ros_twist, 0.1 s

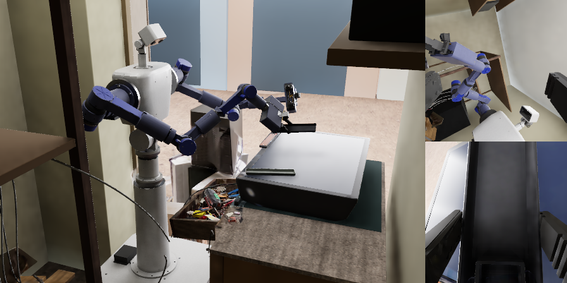R 663 118 230, 65 40 -65, 6 -88 -48, 47. L 602 414 312, 4 -90 43, -24 41 88, 71. Camera 953 -1676 813, -32 88 -34, 94 34 0

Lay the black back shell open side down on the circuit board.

right_twist: {linear: {x: -0.055, y: 0.099, z: 0.108}, angular: {x: 0.66, y: -0.16, z: 0.04}}
right_gripper: {position: 0.035}
left_twist: {linear: {x: 0.000, y: 0.000, z: 0.000}, angular: {x: 0.00, y: 0.00, z: 0.00}}
left_gripper: {position: 0.072}
